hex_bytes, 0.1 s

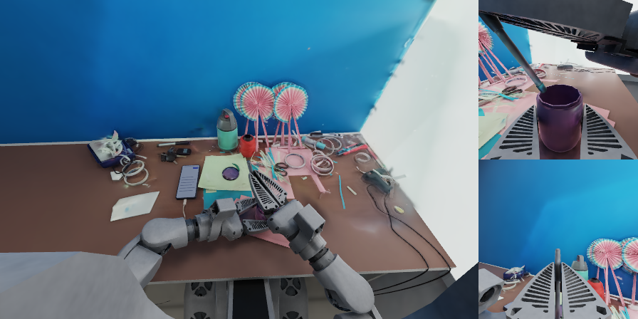R 41 437 336, -58 -20 79, 81 0 59, 10. L 93 579 301, 89 29 36, 38 -1 -93, 83. Base. Head 0 47. Camera 627, 0 74 68, 100 0 0

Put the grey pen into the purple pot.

80F8017FB7F38157EBFAA800800800800800800A57800800800800800
